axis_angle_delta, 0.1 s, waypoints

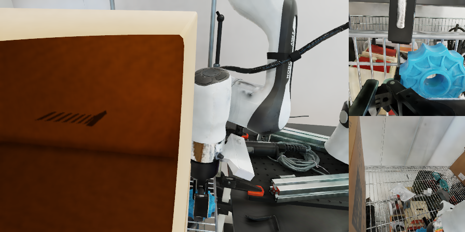R 414 181 15, 0 0 -100, -9 100 0, 81. Camera 402 604 482, 16 -88 -45, -98 -17 0

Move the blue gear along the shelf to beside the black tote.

position: 0.5 -0.2 3.9; rotation: 0.20 0.35 0.91 0.4; gripper: 4.2
